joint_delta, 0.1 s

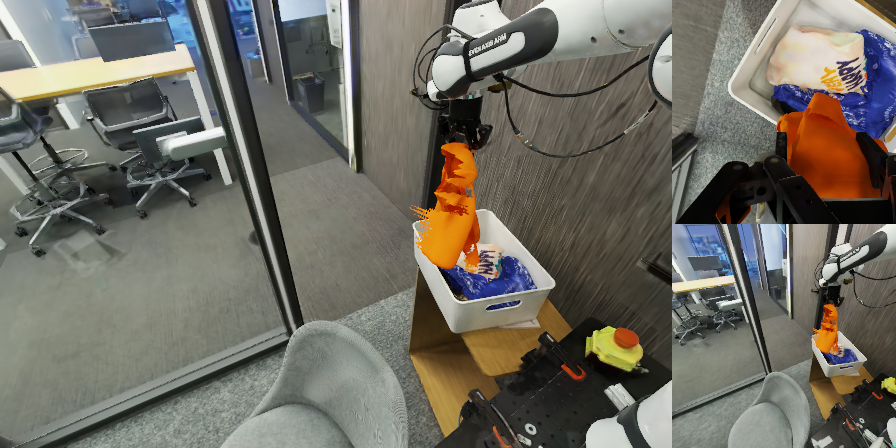R joints -5 18 -9 -98 -4 119 -115, 631 -178 475, 1 -12 -99, -98 -21 1, 50. Camera 83 463 933, 69 -31 -65, -48 -87 -8

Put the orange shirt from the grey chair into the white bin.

R467580496528521559464460
